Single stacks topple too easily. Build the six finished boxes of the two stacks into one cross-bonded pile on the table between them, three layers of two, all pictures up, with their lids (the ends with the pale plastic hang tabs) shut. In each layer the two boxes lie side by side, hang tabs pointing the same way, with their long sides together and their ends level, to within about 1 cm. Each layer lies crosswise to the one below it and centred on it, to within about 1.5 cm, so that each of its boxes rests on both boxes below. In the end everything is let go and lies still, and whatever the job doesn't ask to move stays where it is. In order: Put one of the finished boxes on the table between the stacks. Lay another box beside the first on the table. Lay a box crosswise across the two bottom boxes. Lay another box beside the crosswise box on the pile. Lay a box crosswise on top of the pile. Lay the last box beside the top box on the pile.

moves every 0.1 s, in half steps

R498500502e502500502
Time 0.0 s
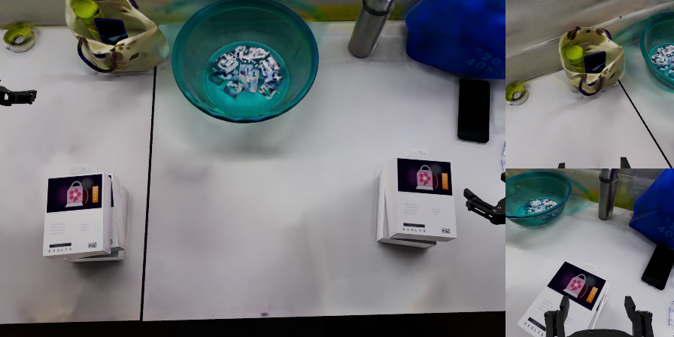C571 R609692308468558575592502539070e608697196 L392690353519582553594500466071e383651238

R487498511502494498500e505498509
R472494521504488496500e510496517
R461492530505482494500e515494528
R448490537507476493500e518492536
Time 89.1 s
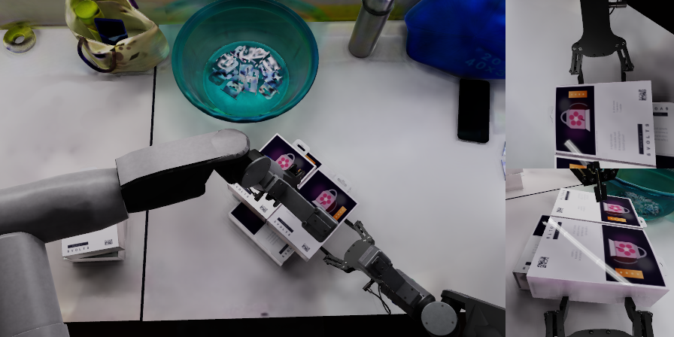C571 R549740294439544566568485572071e631650220 L528721312540591508437534430000e424650279

R502492500 L496496504
R511486489 L493494505
R513488489 L496496504
R508482497 L498496504
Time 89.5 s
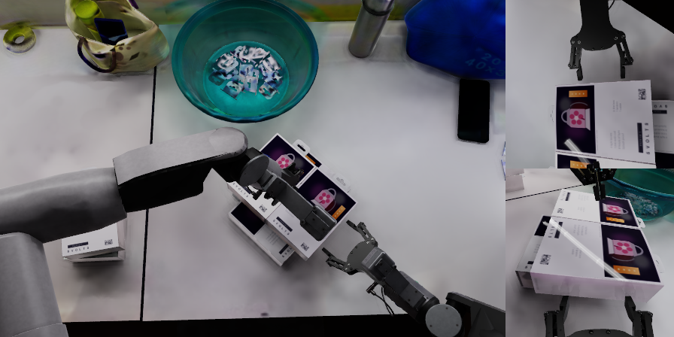C571 R550739292439545566568485572071e632648217 L527721312540591509437534430000e424649279

R504474496 L500496502
R506470497 L500494502
R508468497 L500494502
R506478501 L500496502
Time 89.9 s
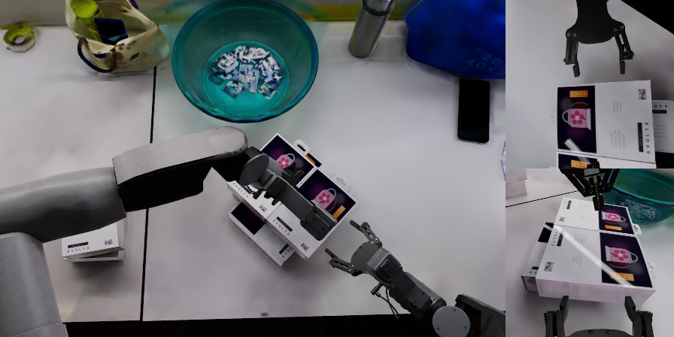C571 R551733291439544566567485573071e632645210 L527720312540591509437534430000e424649279

R504478502e499484488
R502474498e498482484 L500496502
R503476490 L500496500
R505476494 L500496502
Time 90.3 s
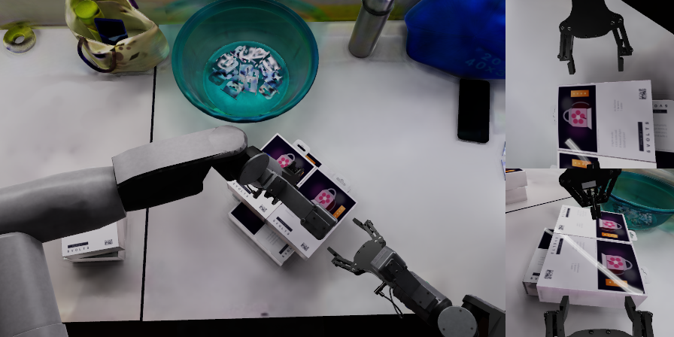C571 R551728291439544566567485572071e631643206 L527719312540591509437534430000e424649279

R504474498
R504476500 L500498500
R504478500
R502480500
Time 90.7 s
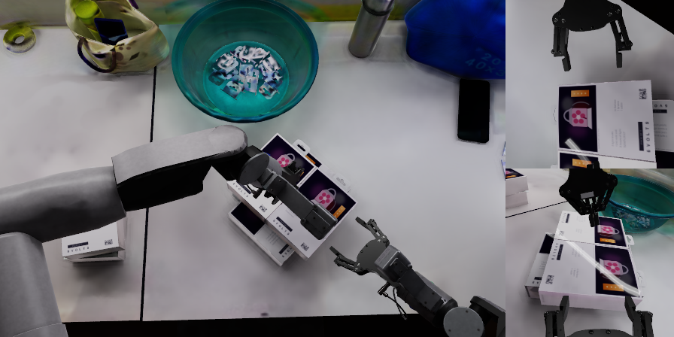C571 R551724291439544566567485572071e630640202 L527719312540591509437534430000e424649279

R502480502
R502482502
R502484502
R500486500
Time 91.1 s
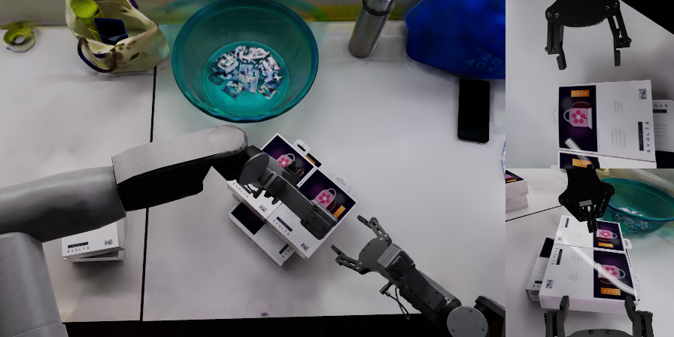C571 R552720291439544566567485572071e630639199 L527719312540591509437534430000e424649279

R500488500
R500490500
R502490500
R502490500
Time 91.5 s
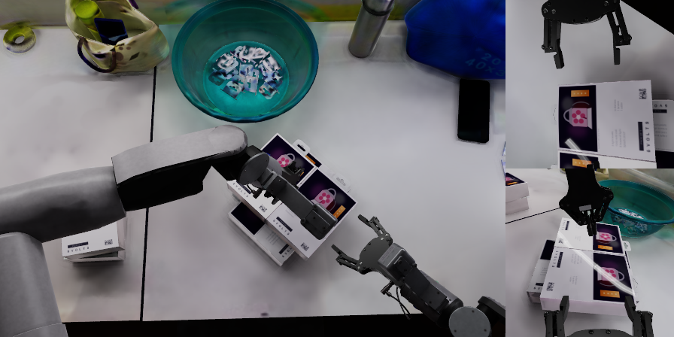C571 R551719291439544566567485572071e629638197 L527719312540591509437534430000e424649279

R502490500
R500490500
R500490502
R500490502e500490502
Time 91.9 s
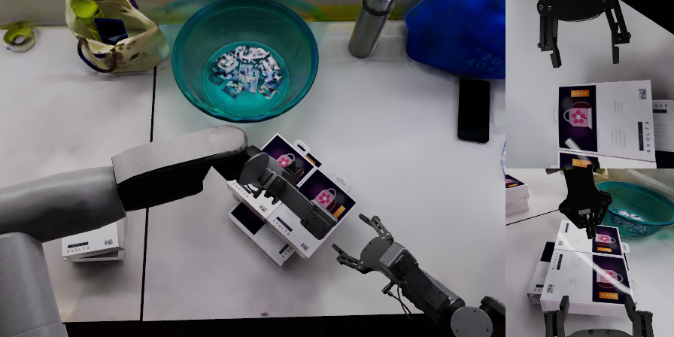C571 R551717291439544566567485572071e629638196 L527719312540591509437534430000e424649279

R502490500e500488502
R500494496
R500494498
R500492498
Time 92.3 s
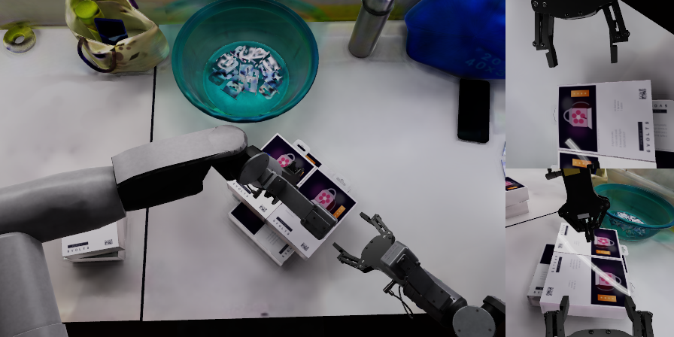C571 R551715291439544566567485572071e628636196 L527719312540591509437534430000e424649279

R500496498
hold
hold
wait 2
L492500503e492500497
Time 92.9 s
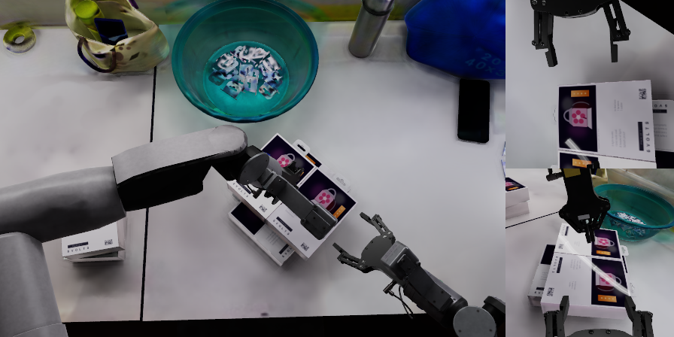C571 R551714291439544566567485572071e628636195 L527719312540591509437534430000e423648278

L468502517500496502500e481496492
L434504533498490504500e461492484
L399506546497484506500e444488474
L366508554497478508500e430484462
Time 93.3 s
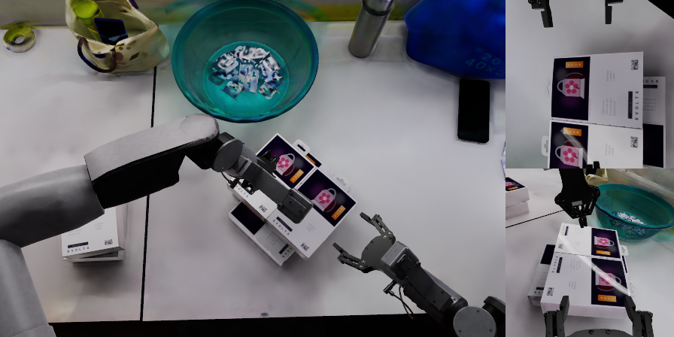C571 R551714291439544566567485572071e628636195 L512720319537592510442531425000e415647274

L341506554495474508500e421482451
L322504546493470505500e414482437
L305500536493466505500e409484424
L293498520493464505500e411486410
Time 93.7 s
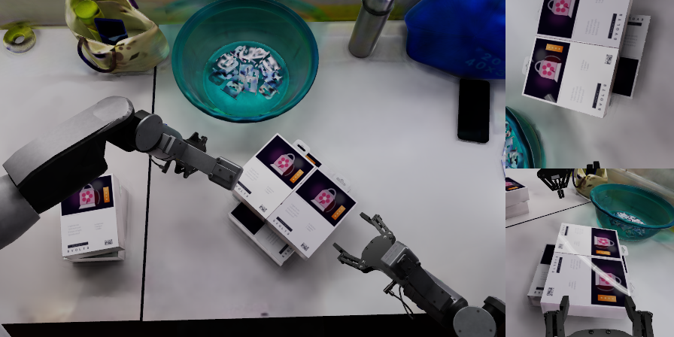C571 R551714291439544566567485572071e628636195 L475720327531594513459526413000e398644261

L293498502492464501500e416490399
L295498482490464497500e425494390
L303500465490462495500e434498382
L316500448493462493500e446504380
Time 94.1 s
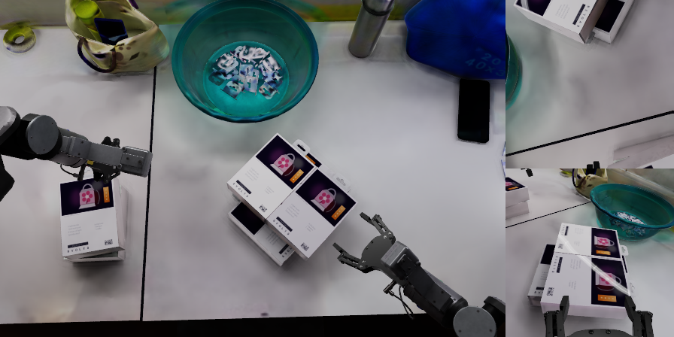C571 R551714291439544566567485572071e628636195 L436719323529594515483520404000e384643239

L336504434493464491500e459510379
L359506427493468489500e470514384
L381510423493470487500e481518391
L401512425495472487500e490518400
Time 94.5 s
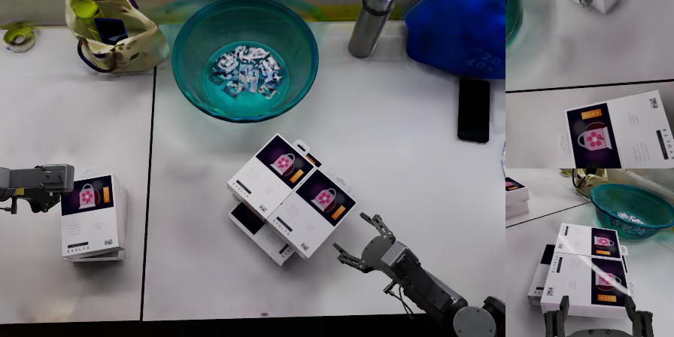C571 R551714291439544566568485572071e628636195 L409720308533593517506516402000e378645217

L421512431497476488500e497518415
L444512440497482490500e501516432
L463512454497488494500e503514452
L480506476500494496500e503510472
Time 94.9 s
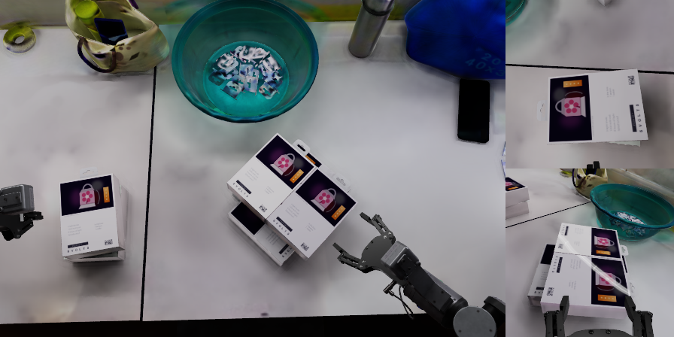C571 R551714291439544566568485572071e628636195 L398722298537591520518514403000e378648204

L493502491e501504488
hold
hold
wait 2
R498500502e502502502
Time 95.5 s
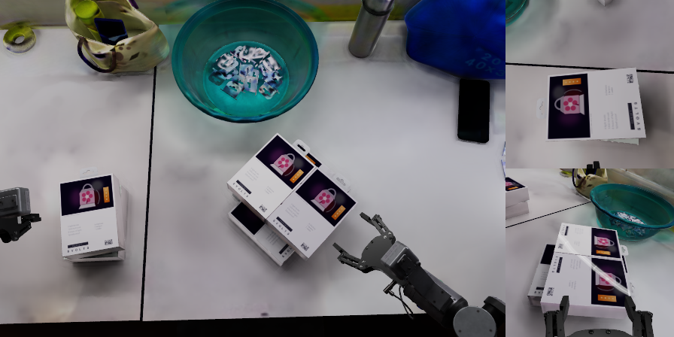C571 R552715291439544566568485572071e628636196 L398722297537591520519514403000e378649203

R491504507500496500500e505508513
R481508512500492500500e509518527
R472512521502488498500e512526541
R459514528502484496500e514534556
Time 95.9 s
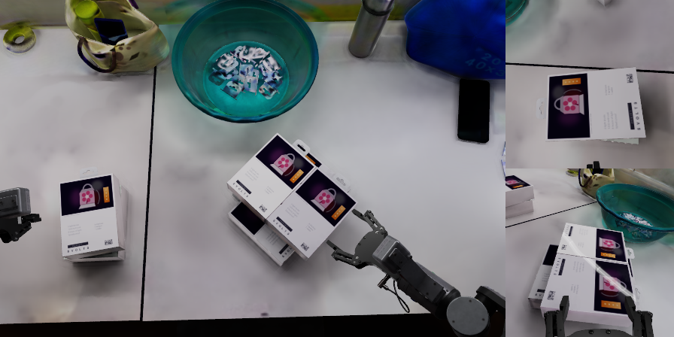C571 R548716293437545563564485575071e630639200 L398722297537591520519514403000e378649203

R446514535502482496500e513538570
R435512539504480496500e509542583
R427512545505476494500e504544595
R415510545507474495500e495546604
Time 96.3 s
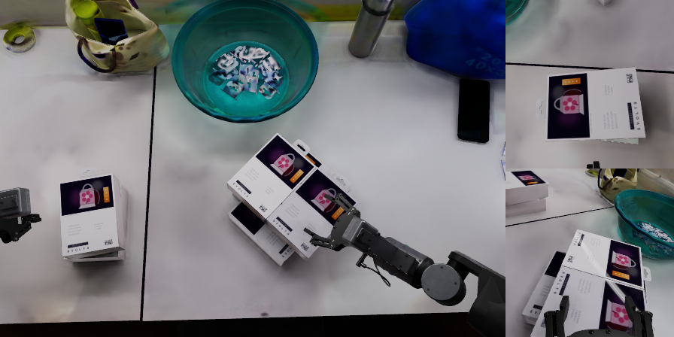C571 R537720300430547555553481583071e632647215 L398722297537591520519514403000e378649203

R403508544507474495500e486544611
R392502547509472493500e473538620
R384490550511472491500e461532625
R375484545511472491500e449526625
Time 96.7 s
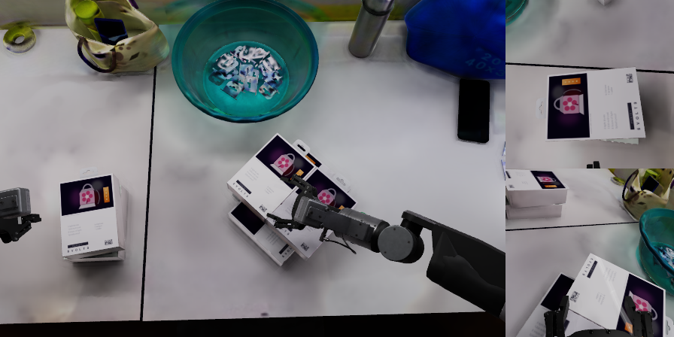C571 R517722309424549543536475590071e627655239 L398722297537591520519514403000e378649203

R367476538513472491500e437518622
R362470532515472490500e423510619
R359466523515472490500e414504612
R358460515515474492500e407496601
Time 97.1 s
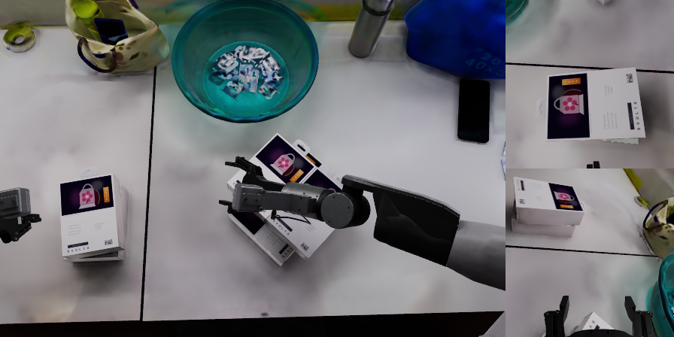C571 R487717315421552532514464592071e610657264 L398722297537591520519514403000e378649203

R359458505515476492500e400490590
R362458493517476492500e397484578
R369458484515478492500e399482566
R380460477515482492500e402478554
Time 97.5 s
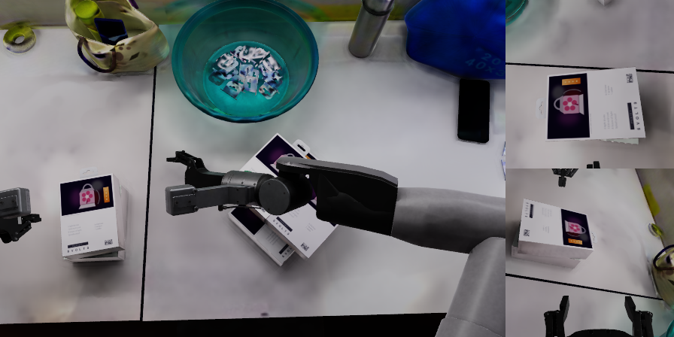C571 R461710314420554525498455589071e591655279 L398722297537591520519514403000e378649203

R390460472515484494500e407478542
R404466472513484493500e416478531
R419470471511486493500e427480522
R436474475509490495500e442484516
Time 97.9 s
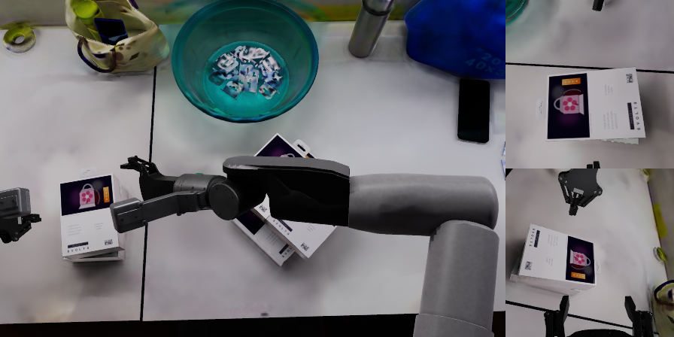C571 R445705309420556522488449585071e577651285 L398722297537591520519514403000e378649203

R454480481506492497500e457488510
R473488491e475492505
R488494499e490494503
R496496502
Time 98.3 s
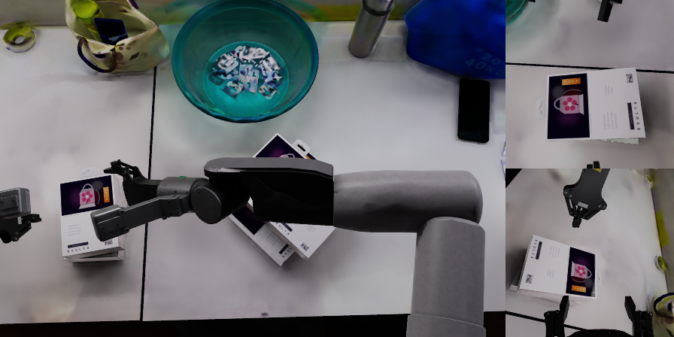C571 R439702306420557521484448584071e571650286 L398722297537591520519514403000e378649203

hold
hold
hold
R500512502500500500460 L500504500500500500540
R498524502500500500460 L502506500500500500540
